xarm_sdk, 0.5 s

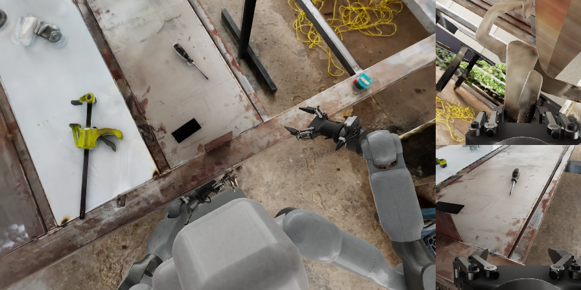R 300 -448 139, 75 32 -58, 39 -92 1, 89. L 304 -206 -189, 24 -97 11, -83 -14 55, 46. Camera 87 -35 1103, 25 -14 -96, -48 -88 0
right.set_servo_cartesian([300.1, -448.4, 138.8, 179.3, -54.6, 23.7])
right.set_gripper_position(850)
left.set_servo_cartesian([303.7, -205.9, -188.5, 78.6, -56.0, 23.2])
left.set_gripper_position(437)

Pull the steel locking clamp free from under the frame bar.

left.set_servo_cartesian([301.6, -207.7, -200.4, 77.7, -55.9, 24.1])
left.set_gripper_position(23)
